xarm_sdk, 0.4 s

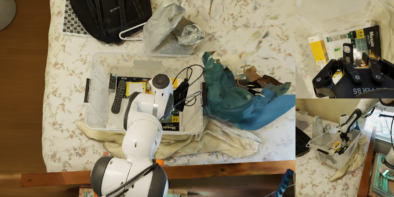R 540 -157 132, -4 -13 -99, -98 22 1, 52. Camera 251 -68 1423, 24 1 -97, 3 -100 0
arm.set_servo_cartesian([539.6, -157.2, 132.1, 179.4, -8.0, -102.4])
arm.set_gripper_position(507)

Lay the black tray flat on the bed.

arm.set_servo_cartesian([546.3, -159.5, 119.4, 179.9, -6.9, -102.0])
arm.set_gripper_position(509)
